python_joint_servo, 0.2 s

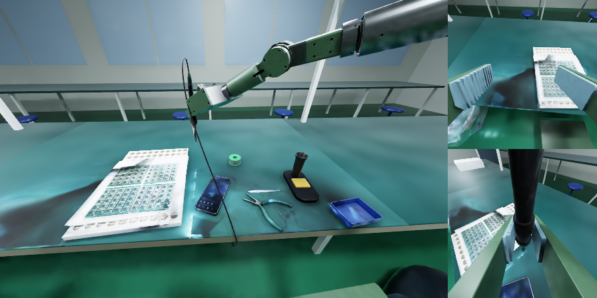R joints 55 87 -39 -85 140 16 12, 608 36 245, 57 65 -50, 75 -66 -1, 20. L joints -127 27 70 -139 -110 73 -54, 416 469 266, 78 1 -63, 1 -100 0, 86. Torso joints 430. Base. Head -6 30. Camera 129 -7 387, 85 -11 -52, -12 -99 0
right.servo_j([0.967, 1.513, -0.680, -1.485, 2.448, 0.279, 0.217])
right.gripper.move(0.020)
left.servo_j([-2.208, 0.473, 1.229, -2.423, -1.919, 1.272, -0.948])
left.gripper.move(0.086)
torso.move(0.430)
base.move(0.000, 0.000, 0.000)
head.move(-0.102, 0.523)

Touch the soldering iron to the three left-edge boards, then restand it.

right.servo_j([0.913, 1.647, -0.660, -1.345, 2.456, 0.292, 0.234])
right.gripper.move(0.000)
left.gripper.move(0.085)
head.move(-0.101, 0.522)
